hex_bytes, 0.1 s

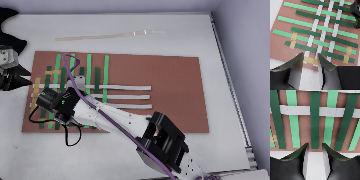R -109 806 228, -1 93 35, 100 -2 7, 26. L -271 719 338, 85 47 24, 28 -1 -96, 31. Camera 847, 10 91 39, 99 -11 0

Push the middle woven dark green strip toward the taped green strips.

7F87FD808800800800BA6800800800800800800A9E
